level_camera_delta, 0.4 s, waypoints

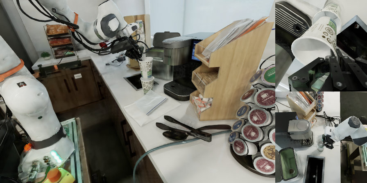R -8 242 798, 40 88 24, -85 26 46, 8. Camera 762, -5 49 87, 100 10 0

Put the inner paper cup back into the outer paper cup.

R503546502500500500499
